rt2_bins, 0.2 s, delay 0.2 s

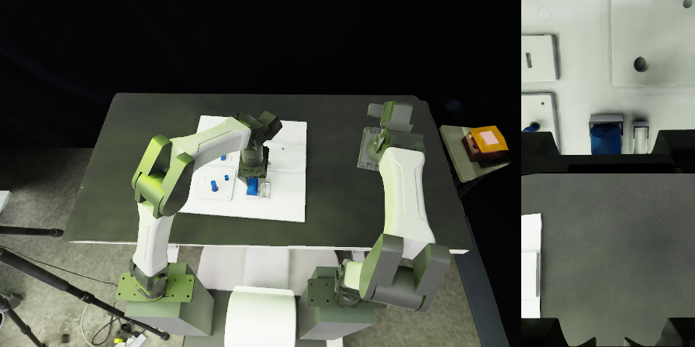R 290 -306 168, 55 -10 -83, -18 -98 0, 29. L 297 6 50, 16 -1 -99, -8 -100 -1, 29. Camera -172 -42 878, 52 3 -85, 3 -100 -1

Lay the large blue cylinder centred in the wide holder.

0 128 128 128 128 128 128 156 128 127 128 128 128 128 255
